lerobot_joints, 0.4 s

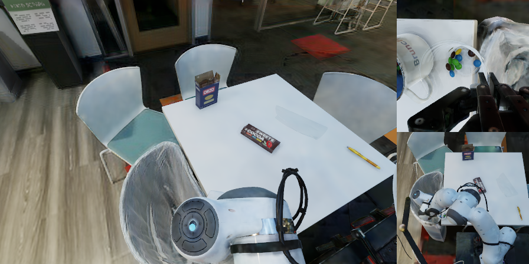R joints 51 39 3 -109 -16 133 64, 355 434 72, 0 -29 -96, -1 96 -29, 8. Camera 286 562 672, 59 -29 -76, -43 -90 2
{"j1.pos": 51.0, "j2.pos": 38.6, "j3.pos": 3.2, "j4.pos": -109.0, "j5.pos": -16.4, "j6.pos": 132.6, "j7.pos": 64.3, "grip.pos": 9}

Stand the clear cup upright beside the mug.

{"j1.pos": 51.2, "j2.pos": 39.1, "j3.pos": 3.1, "j4.pos": -108.4, "j5.pos": -16.4, "j6.pos": 132.0, "j7.pos": 64.5, "grip.pos": 8}
